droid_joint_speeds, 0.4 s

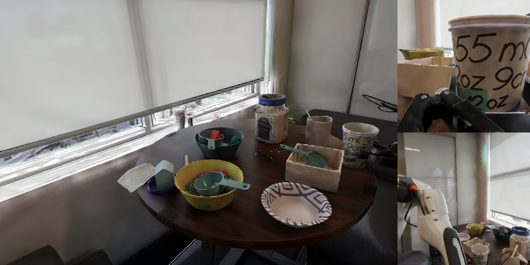R joints 0 23 -54 -147 101 65 22, 452 -147 53, 78 60 17, 61 -79 -1, 77. Camera 300 616 401, 68 -62 -38, -69 -72 -7

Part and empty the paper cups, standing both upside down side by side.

[0.13, -0.28, -0.14, -0.05, -0.08, 0.18, 0.12, 0.17]
